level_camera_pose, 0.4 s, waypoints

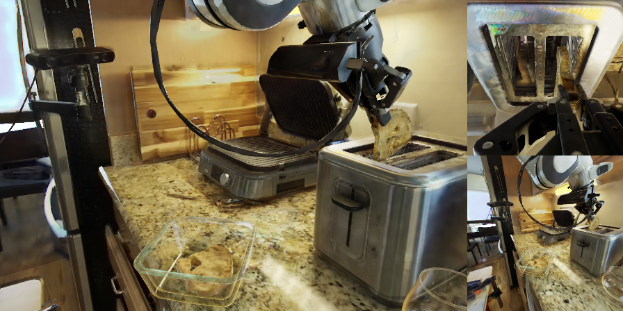R 224 92 491, 50 81 29, -49 -1 87, 12. Camera 345, -1 30 96, 100 2 0
R556523373550581529451499587012

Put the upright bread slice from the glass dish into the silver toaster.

R559530374546585525452500588011
